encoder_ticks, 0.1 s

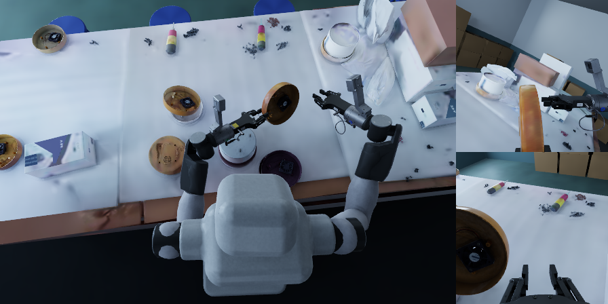R joints 11 33 20 -104 11 54 57, 519 -292 246, 74 53 -41, 53 -84 -12, 29. L joints -5 2 14 -113 -27 47 -31, 447 -66 243, 49 -87 -8, -76 -47 45, 33. Camera -10 60 1136, 32 1 -95, -3 -100 -2
2175,2422,2279,863,2178,2661,2697,29,1995,2074,2206,765,1737,2577,1697,33

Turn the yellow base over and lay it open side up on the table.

2170,2400,2265,835,2172,2677,2677,28,1990,1981,2176,802,1624,2660,1802,0
